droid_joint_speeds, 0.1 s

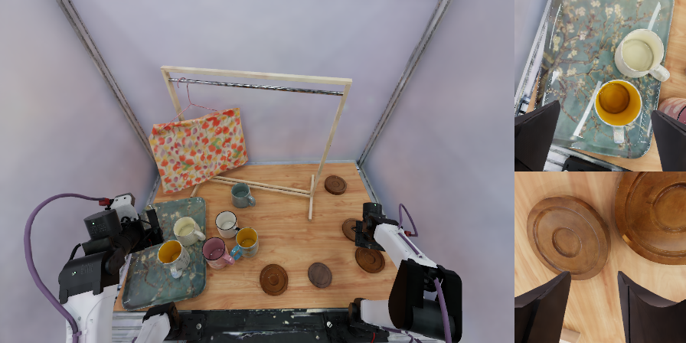R joints -15 83 47 -35 19 90, 285 -404 63, 21 -40 -89, -92 24 -33, 47. L joints 14 50 69 -60 -2 -1, 213 364 281, 72 21 -66, 28 -96 0, 90. Camera -55 1 873, 66 1 -75, -1 -100 -3

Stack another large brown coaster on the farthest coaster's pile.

[0.00, 0.00, 0.00, 0.00, 0.00, 0.00, 0.46, 0.00, 0.00, 0.00, 0.00, 0.00, 0.00, 0.00]
